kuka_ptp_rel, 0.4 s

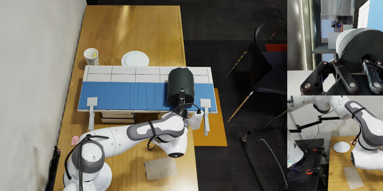R joints 47 81 -65 -115 -163 120 148, 733 -216 271, 98 -17 -2, -2 -1 -100, 47. Camera -24 -15 1369, 56 -1 -83, -1 -100 0

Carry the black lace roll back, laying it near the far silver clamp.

PTP_REL {A1 7.63, A2 -2.25, A3 -3.10, A4 -3.41, A5 -1.17, A6 3.65, A7 1.04}
GRIP(7.3)
